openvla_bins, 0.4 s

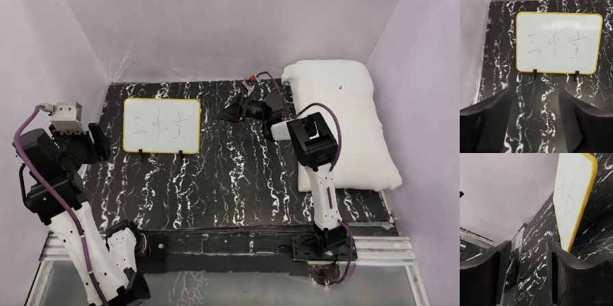R -35 -139 968, -98 -19 3, 4 -4 100, 43. L -351 -37 712, 1 -62 78, 100 -1 -2, 53. Camera 926, -3 -51 -86

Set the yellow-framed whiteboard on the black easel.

128 128 127 129 128 128 123 128 128 128 128 128 128 153
